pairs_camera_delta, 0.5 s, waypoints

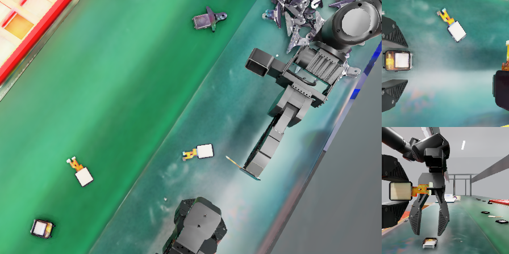R 118 81 557, -54 83 -16, 0 19 98, 33. L 31 192 648, 23 -16 96, 84 53 -12, 54. Camera 707, 0 -19 -98

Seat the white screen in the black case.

R: position x=+0 y=+0 z=+0 rotation rx=+0.1 ry=+0.0 rz=+0.1 grip=-3 | L: position x=+37 y=-45 z=-71 rotation rx=+28.1 ry=+16.7 rz=-3.6 grip=+1
